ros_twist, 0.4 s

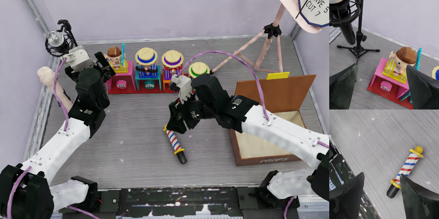R 210 6 199, 27 76 -60, 77 -54 -34, 51. L 391 268 287, 95 32 -4, 32 -92 22, 69. Camera -167 13 957, 49 3 -87, -2 -100 -4

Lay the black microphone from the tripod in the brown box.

right_twist: {linear: {x: -0.020, y: -0.006, z: 0.140}, angular: {x: 0.37, y: -0.42, z: 0.37}}
right_gripper: {position: 0.052}
left_twist: {linear: {x: 0.077, y: 0.090, z: 0.185}, angular: {x: 0.06, y: -0.06, z: 0.50}}
left_gripper: {position: 0.070}
